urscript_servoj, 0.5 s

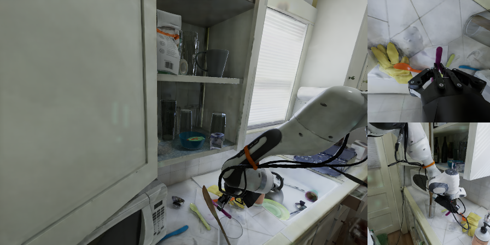R joints 1 16 -7 -136 43 164 -43, 552 -77 248, 28 11 -95, 3 99 12, 15. Camera 298 494 825, 65 -71 -27, -73 -68 5
servoj([0.0125, 0.2797, -0.1210, -2.3710, 0.7423, 2.8699, -0.7561])
rq_move(211)

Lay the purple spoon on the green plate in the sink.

servoj([-0.0146, 0.0211, -0.2337, -2.5964, 0.6059, 2.8168, -0.7205])
rq_move(254)
